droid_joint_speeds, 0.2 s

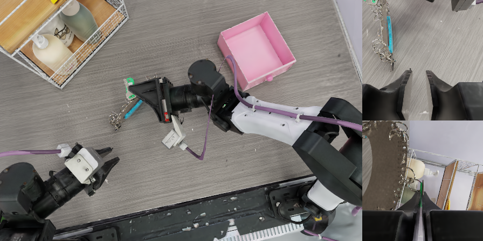R joints 36 111 53 41 -47 -110, 344 76 154, 8 98 -19, -12 20 97, 4. L joints -12 43 25 -17 42 25, 207 158 148, 45 -78 -43, -86 -50 1, 20. Camera 141 5 764, 18 -4 -98, -22 -98 0

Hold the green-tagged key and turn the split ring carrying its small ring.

[0.19, 0.11, -0.07, 0.20, 0.20, 0.05, 1.00, 0.15, 0.16, 0.06, -0.08, 0.28, 0.28, 0.76]
